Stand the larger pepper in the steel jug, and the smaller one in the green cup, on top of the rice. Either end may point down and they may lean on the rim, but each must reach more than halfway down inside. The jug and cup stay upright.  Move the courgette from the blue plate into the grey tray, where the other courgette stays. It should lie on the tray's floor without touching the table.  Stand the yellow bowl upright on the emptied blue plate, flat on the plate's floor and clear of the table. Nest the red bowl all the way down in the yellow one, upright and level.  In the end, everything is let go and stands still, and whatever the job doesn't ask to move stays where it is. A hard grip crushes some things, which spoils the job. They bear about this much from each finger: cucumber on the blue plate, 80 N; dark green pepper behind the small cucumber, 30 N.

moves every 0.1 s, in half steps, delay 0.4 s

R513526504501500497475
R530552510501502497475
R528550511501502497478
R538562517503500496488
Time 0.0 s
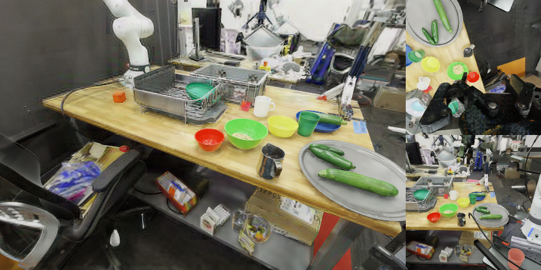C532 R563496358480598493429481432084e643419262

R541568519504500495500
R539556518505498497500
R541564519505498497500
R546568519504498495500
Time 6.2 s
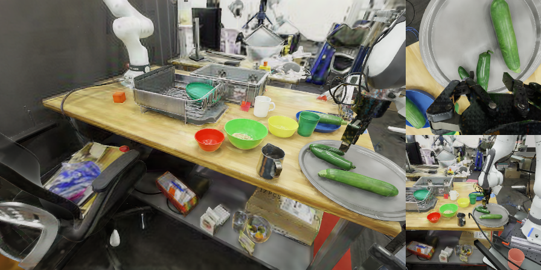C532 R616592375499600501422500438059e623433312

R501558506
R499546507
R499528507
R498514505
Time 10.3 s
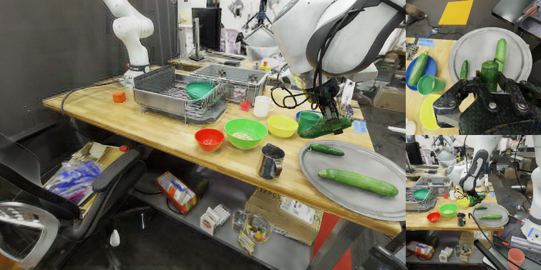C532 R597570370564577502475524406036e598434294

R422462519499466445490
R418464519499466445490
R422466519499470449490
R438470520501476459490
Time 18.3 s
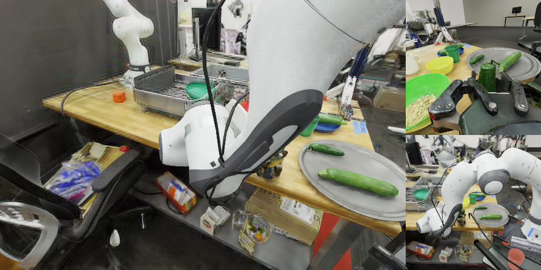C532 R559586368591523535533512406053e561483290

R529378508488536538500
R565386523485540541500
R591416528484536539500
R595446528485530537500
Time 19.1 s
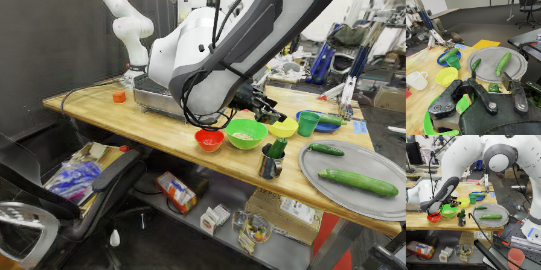C532 R556558373588543519512519403053e570461293

R570498523489514523500
R556496517490510521500
R560498521490512521500
R563500522491512522500
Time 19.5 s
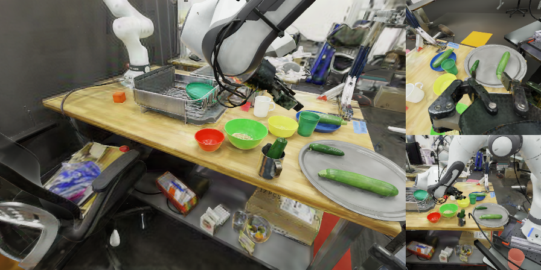C532 R568554378584553510501518402053e579451297

R568504528490514525500
R553504520490510521500
R556512521491512522500
R555522524492512524500
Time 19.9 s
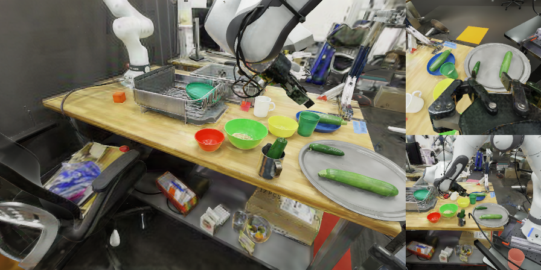C532 R578554383580559505494517402053e585446300

R561530527493514526500
R547522521492510520500
R544534520491512522500
R537546519492512524500
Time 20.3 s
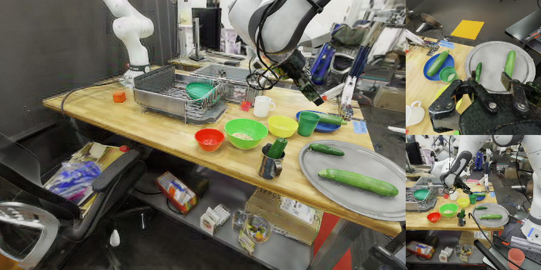C532 R588556388575566500486515402053e590444303

R539560523493514526500
R530548519493512522500
R524560517494512519500
R514574515495510521500
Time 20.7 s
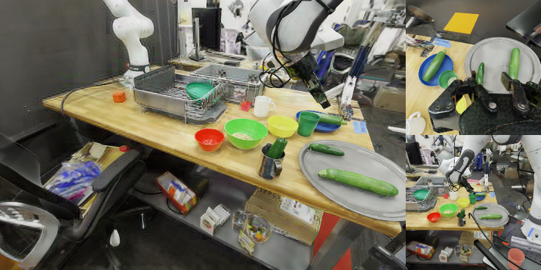C532 R598562393568573493478512403053e595443307

R510588515493512522500
R506574512493508517500
R501570511493508517500
R494564510494506514500
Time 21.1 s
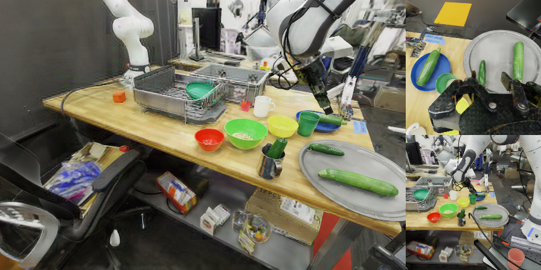C532 R604570395560579488470509405053e597444312

R489560510494506514500
R488554511496504513500
R488546513495504512500
R487538514495502512500
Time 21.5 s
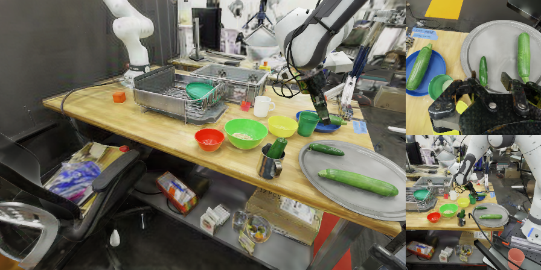C532 R607579396555582485465506407053e597448316

R486532512495502512500
R484530513497502511500
R487528514496502509500
R486528512496502509500
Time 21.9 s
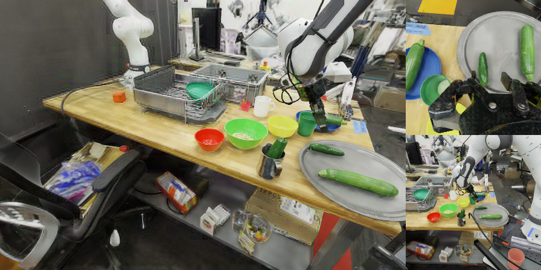C532 R607586396551584483462505408053e597450319

R487528514496500509500
R485524514496500509500
R484518513495500507500
R484512513495500507500
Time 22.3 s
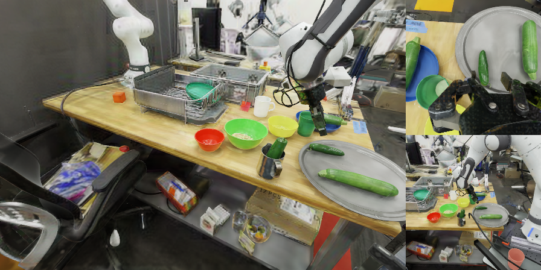C532 R608589396549585482461504408053e597452320

R484510513495500507500
R486508512495498507500
R486508512495498507500
R489508510496500505500
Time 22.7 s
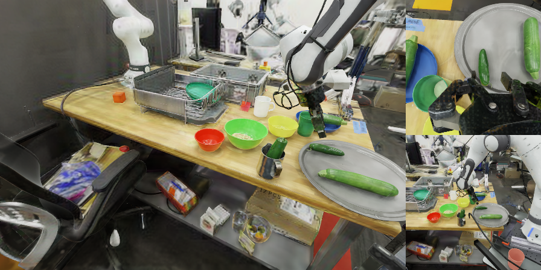C532 R608591396548586482460503408053e597453321

R494506505
hold
R500500496
R499496494
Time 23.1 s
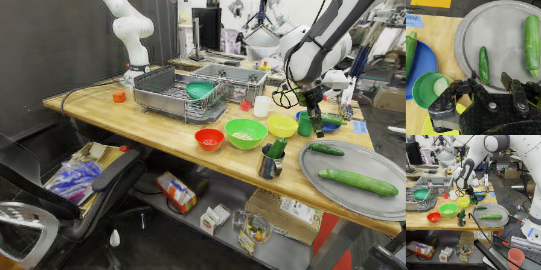C532 R606592397546587482460502408053e597453322

R500494496
R501494497
R501496497
R503498496
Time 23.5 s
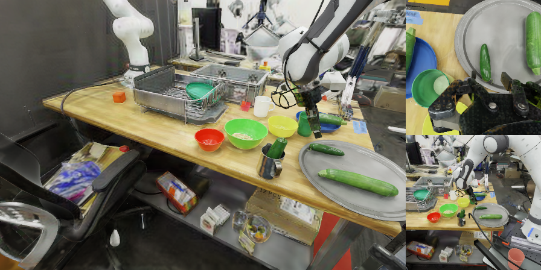C532 R606593398546587481460500408053e598455323

R501498497
hold
hold
R512516494
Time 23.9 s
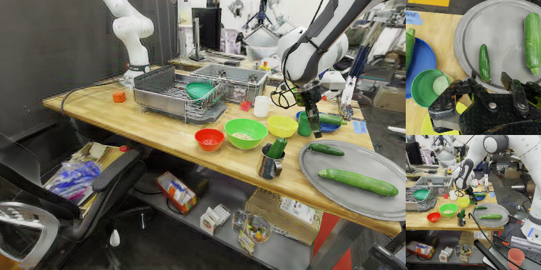C532 R606593398546587480460500408053e597455323

R521532489500498500500
R533554485
R542572485503494501500
R539574489504494503500
R534568492504494503500
R527554495504494503500
R520544499504494503500
R511528503504496503500
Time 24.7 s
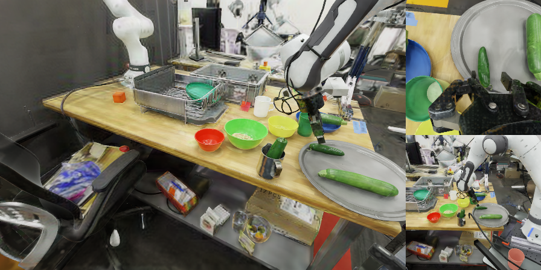C532 R609599395547586479460499408053e597457324

R505518504504496503500
R501512506504496503500
R499510507505496504500
R499508507505496504500
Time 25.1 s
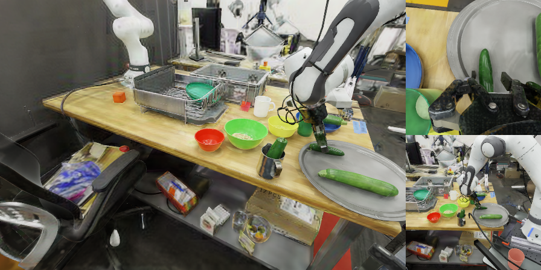C532 R614606393547586479461499408053e597460326

R501508506505496504500
R502508504504496503475
R504506500503498501475
R504502498500498500479
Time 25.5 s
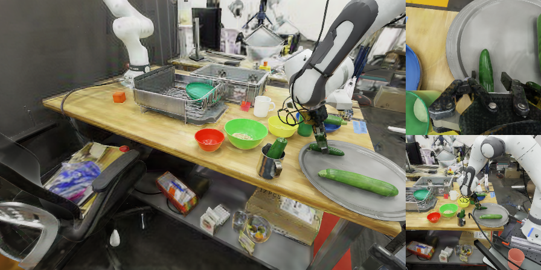C532 R614607394547586480461499408053e597461327

R502500499500498500488
hold
hold
hold
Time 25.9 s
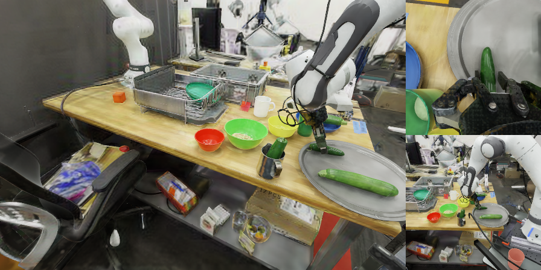C532 R614608394546587481462500407036e597461327

hold
hold
hold
hold
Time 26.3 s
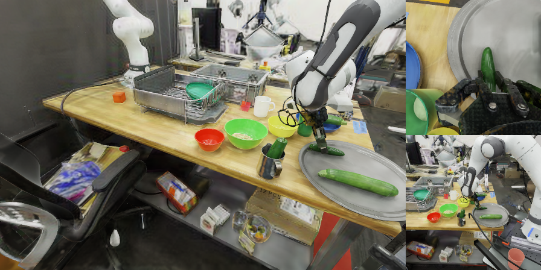C532 R614608394546587482463500407028e597460327

hold
R500472500
R500448500
R497414504504498512500
R496388506505496522500
R497386511505494536500
R496396513507492544500
R490416512508492552500
R486430512509490554500
R481440516509490554500
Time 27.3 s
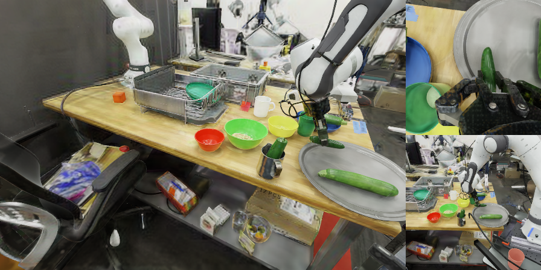C532 R613599397542590485465500406028e601454324

R477444521509488554500
R473446530508488552500
R471448535508488552500
R470452542508488552500
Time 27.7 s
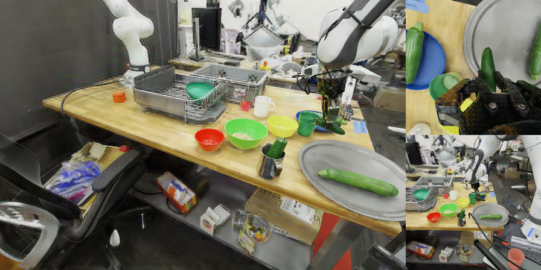C532 R612585402516598492471497404028e615441320

R470456547511488553500
R466458558511488553500
R465460563509488554500
R460462567507488553500
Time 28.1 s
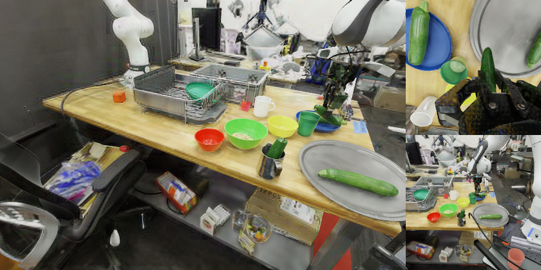C532 R610578407493600496478495403028e625437318

R458468567506488551500
R459484557503490541500
R460496554503490537500
R460504550501490533500
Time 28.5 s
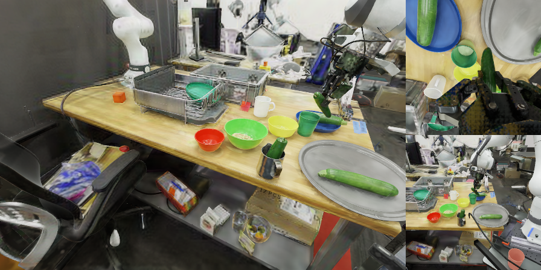C532 R607570414469595502484497401028e633436318

R461506547500492531500
R466508540500494527500
R471514531499494521500
R472520523497496517500
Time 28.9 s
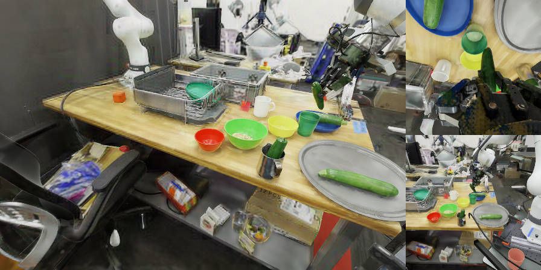C532 R605565422451587504490499401028e638438321

R472522519497496515500
R473524518497498515500
R475524517498498514500
R477522516498498514500
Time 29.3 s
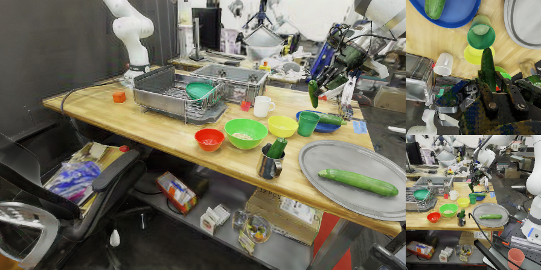C532 R603566425445584505492500400028e641441325

R479516515497498513500
R480512513497498511500
R480508513497498511500
R479506511498498510500
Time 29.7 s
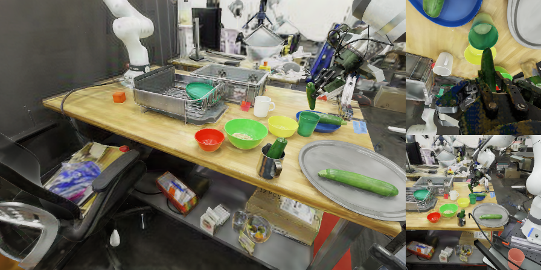C532 R602569426443582504492500400028e641444327

R479506508498498510500
R479506508497498511500
R484506508497498508500
R490506507
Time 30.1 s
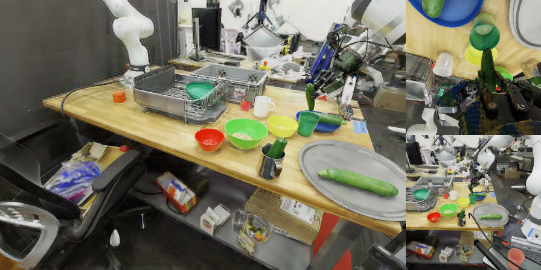C532 R602569427443582504493500400028e642445328

R496506506
R499502503
hold
R501496497
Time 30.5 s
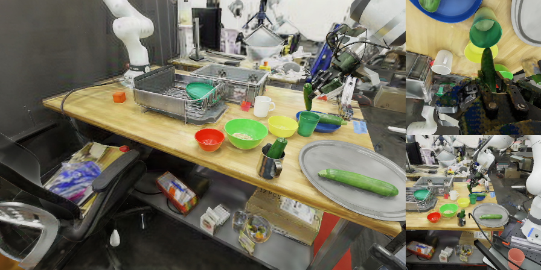C532 R600570427440580503493499400028e642446329

R503496496
R502498495
R502498495
R502498495
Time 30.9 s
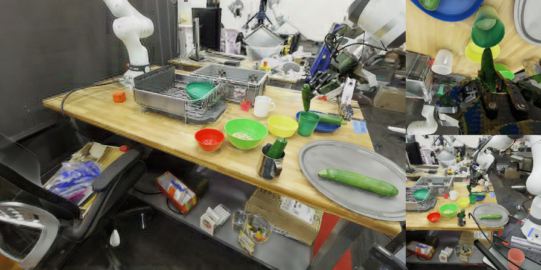C532 R599571428439579503494498400028e642447330

R502498495
R502498495
R502498495
R500498496
R500498496
R500498496
R500498496
R502498495
R501500497
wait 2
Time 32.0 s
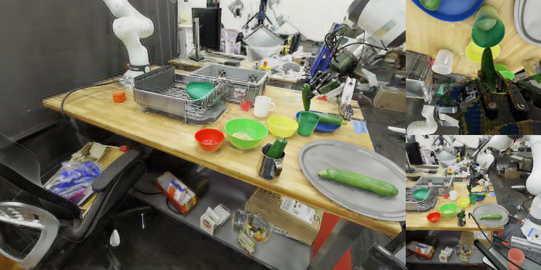C532 R600570428439579503494499400028e642447330

hold
hold
R507522501
R514542502
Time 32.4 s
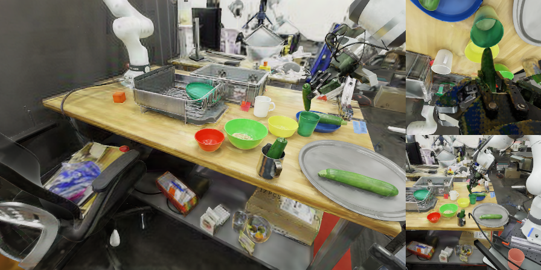C532 R600570427439579503494498400028e642447330

R521562503
R523574506
R522576511
R517562516
R514552522
R512542528
R511538530
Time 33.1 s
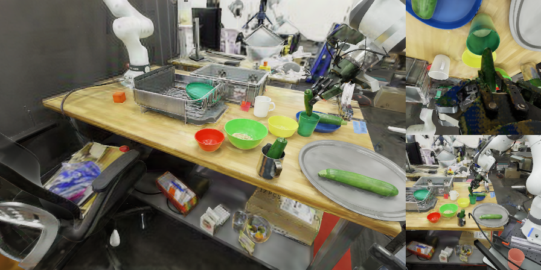C532 R602576425439579501494497400028e642448331

R508536529
R508530529
R507530528
R507532528
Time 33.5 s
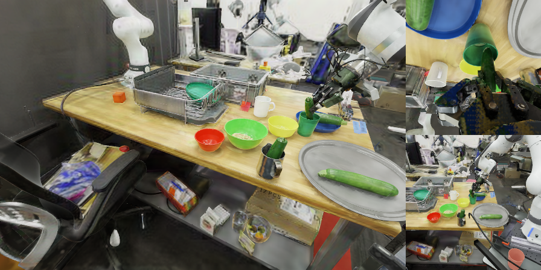C532 R604582424439580500494496400028e643451333

R507534528
R507532528
R507528528
R506522529
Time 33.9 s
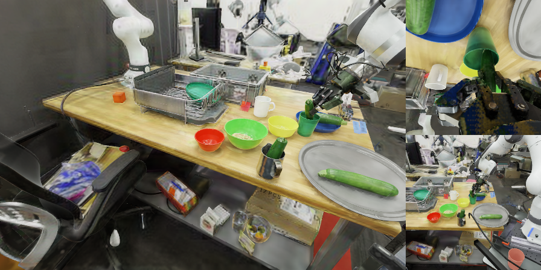C532 R605585424439580500494496400028e644453334

R503520528
R503518528
R500516522
R499512516
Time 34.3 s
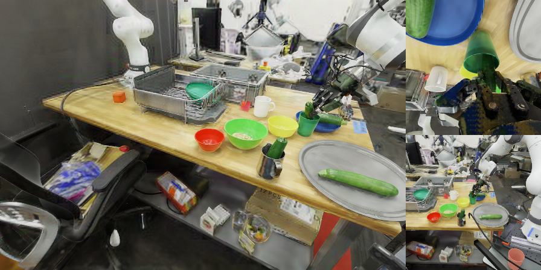C532 R606587424439580500494496400028e644454335

R497506508501502502516
R496500505501502502516
R497496499500500500513
R499494498
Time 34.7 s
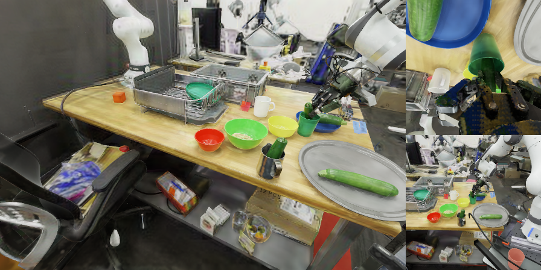C532 R607589427440580502494498400028e644456337

R500496496
R500498496
R502498495
R502498495
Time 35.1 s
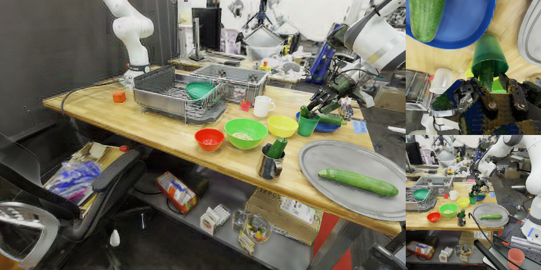C532 R606589428439579503493499400044e645457337

R502498495
R502498495
R502498495
R502498495
R502498495
R502498495
R502498495
R500498496
R500498496
R500498496
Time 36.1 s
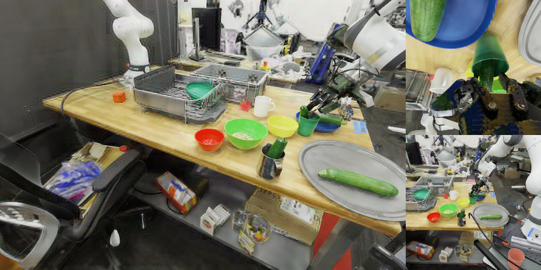C532 R606589428439579503494499400044e645457337

R500500496
hold
hold
hold
hold
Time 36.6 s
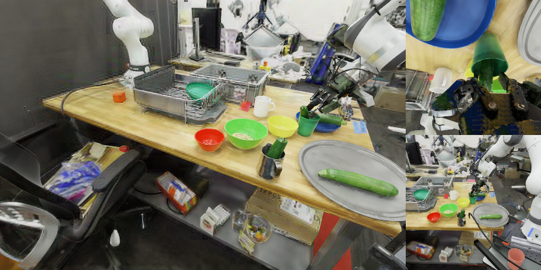C532 R606589428439579503494499400044e645457337

hold
R509478500
R520456499
R535420498
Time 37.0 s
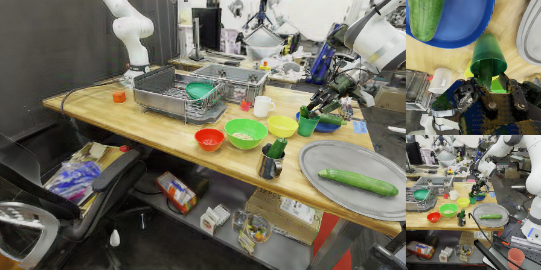C532 R606589427439580503494498400044e645457337

R546392494
R552400500495508491517
R553420507493516481517
R548456516488522472514
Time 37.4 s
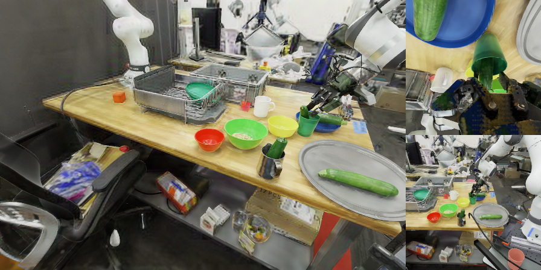C532 R607587428440580503493499400044e645455336

R539484523487526466505
R540504538488528463500
R544512552489528461500
R553518565491528460500
